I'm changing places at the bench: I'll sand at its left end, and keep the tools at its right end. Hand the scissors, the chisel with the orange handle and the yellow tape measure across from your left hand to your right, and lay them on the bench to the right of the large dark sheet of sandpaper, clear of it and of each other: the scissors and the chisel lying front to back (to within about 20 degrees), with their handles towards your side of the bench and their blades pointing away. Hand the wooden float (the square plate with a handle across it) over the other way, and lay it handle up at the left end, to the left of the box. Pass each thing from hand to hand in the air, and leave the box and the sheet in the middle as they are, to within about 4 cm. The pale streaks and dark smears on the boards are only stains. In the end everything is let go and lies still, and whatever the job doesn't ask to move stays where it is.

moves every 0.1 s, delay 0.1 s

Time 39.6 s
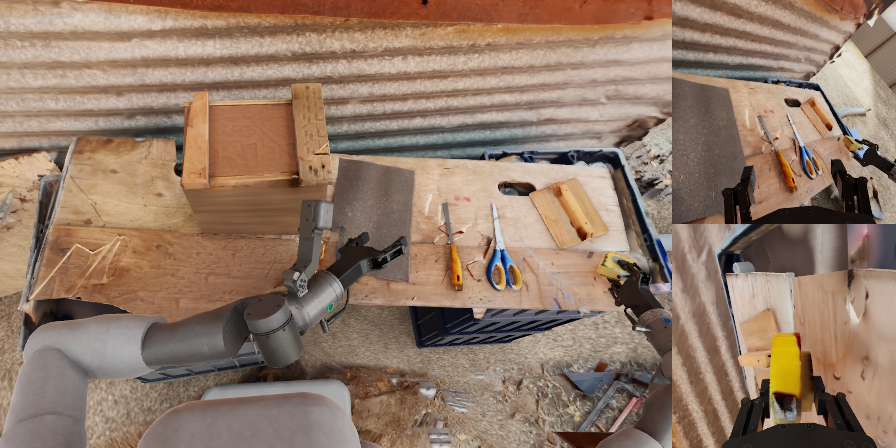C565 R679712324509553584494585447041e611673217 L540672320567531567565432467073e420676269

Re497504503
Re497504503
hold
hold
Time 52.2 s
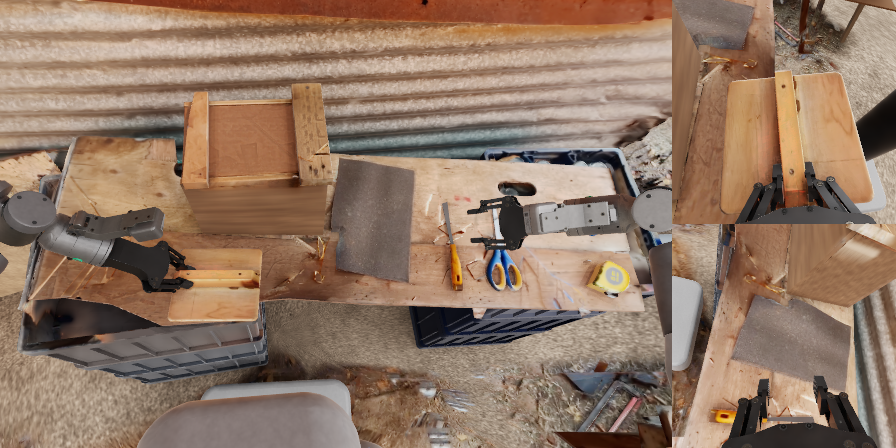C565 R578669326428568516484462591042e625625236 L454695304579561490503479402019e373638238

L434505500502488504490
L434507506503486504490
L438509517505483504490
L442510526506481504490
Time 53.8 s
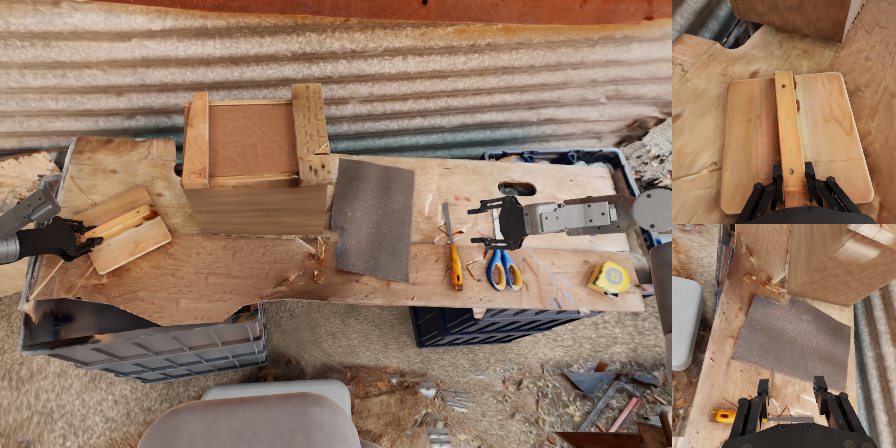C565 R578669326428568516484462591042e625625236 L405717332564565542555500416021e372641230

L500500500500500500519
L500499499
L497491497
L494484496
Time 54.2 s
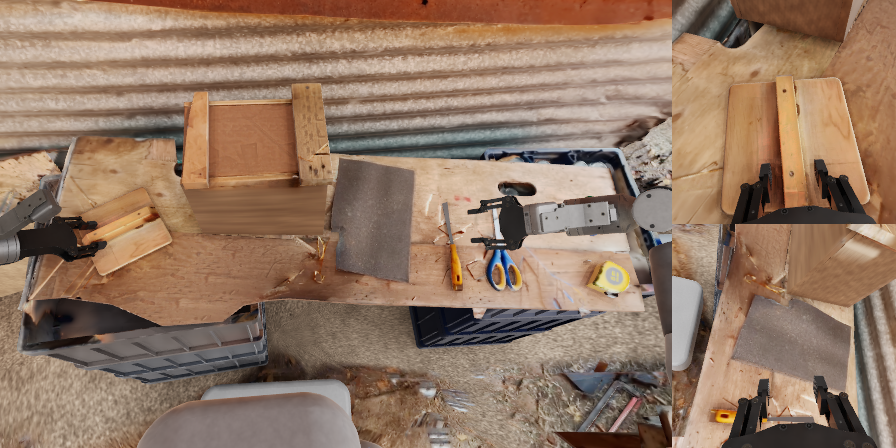C565 R578669326428568516484462591042e625625236 L405716332564564542555500417042e371641230

L491474495
L490469493
L491473495
L494480496
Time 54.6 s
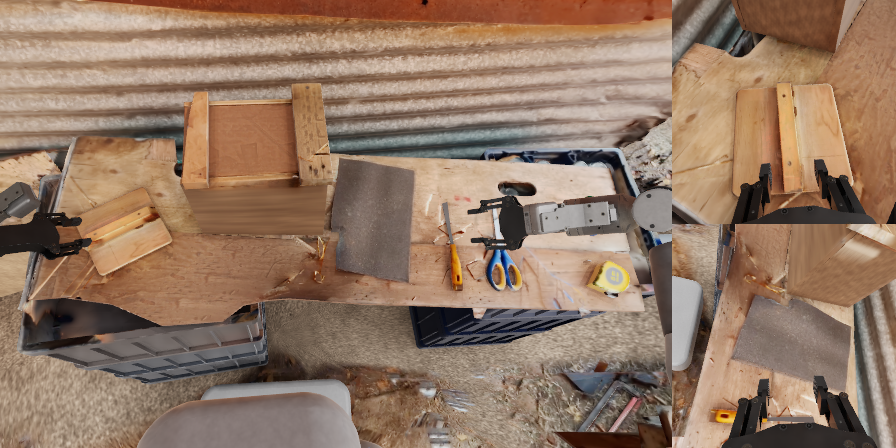C565 R578669326428568516484462591042e625625236 L401706330564564542555500417042e370638226

L497491498
L498497499
L500500499
hold
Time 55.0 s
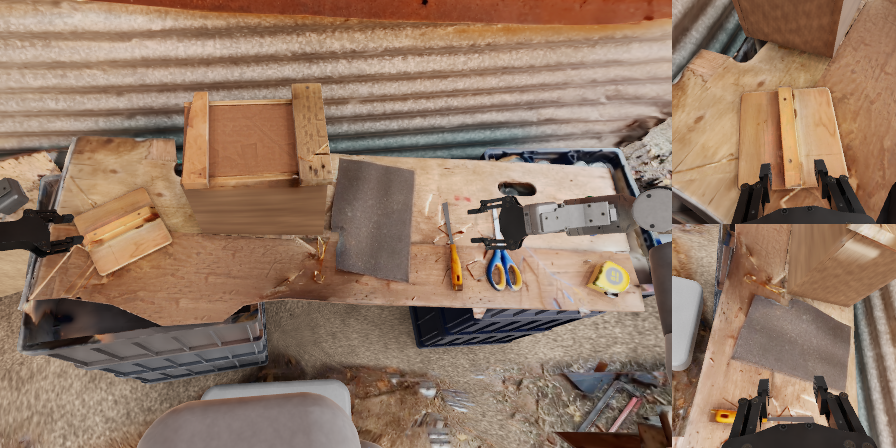C565 R578669326428568516484462591042e625625236 L400703329564564542555500417042e370637224

hold
hold
hold
hold
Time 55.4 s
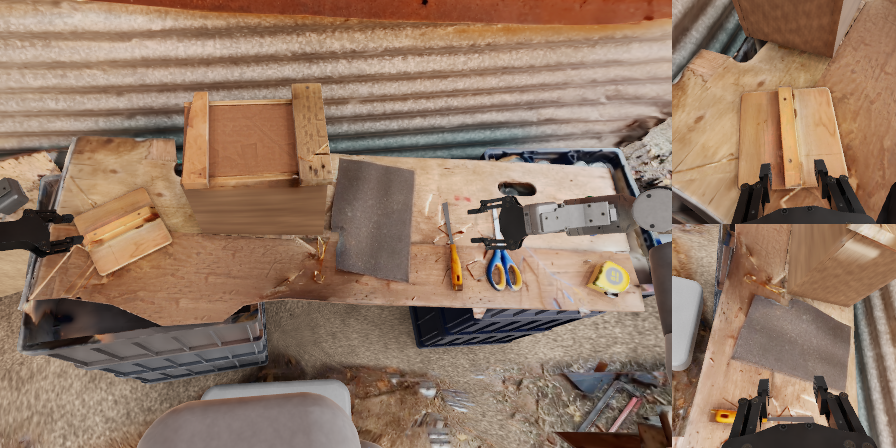C565 R578669326428568516484462591042e625625236 L400703329564564542555500417042e370637224

hold
hold
hold
hold
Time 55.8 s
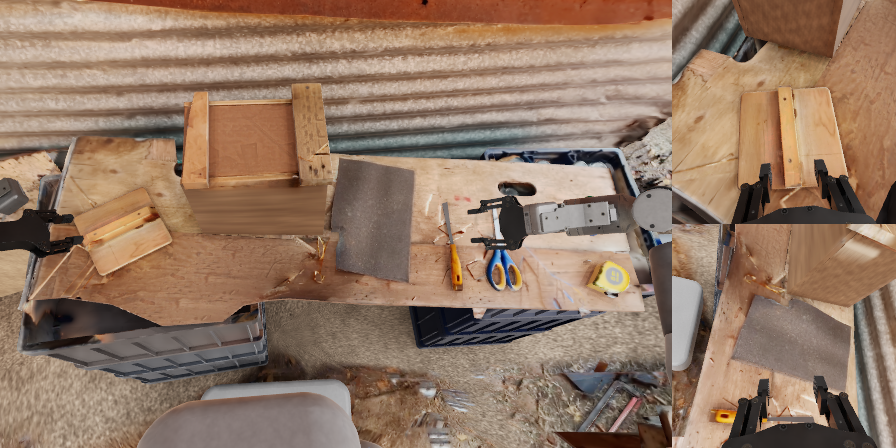C565 R578669326428568516484462591042e625625236 L400703329564564542555500417042e370637224

hold
hold
hold
hold
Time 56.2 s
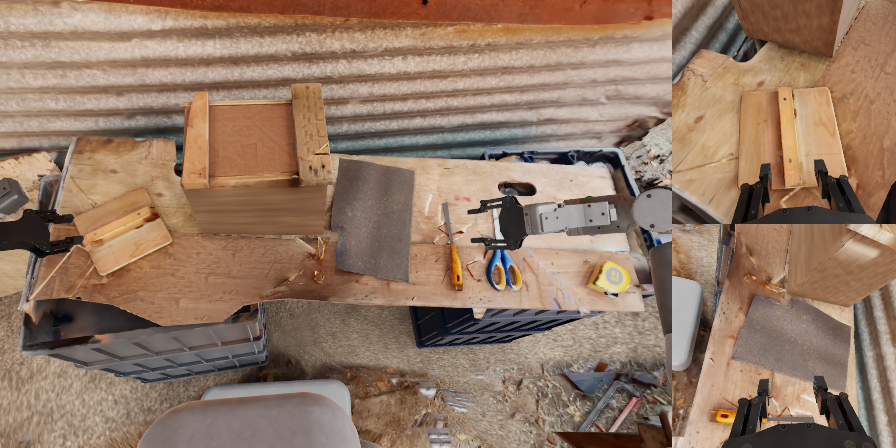C565 R578669326428568516484462591042e625625236 L400703329564564542555500417042e370637224

done
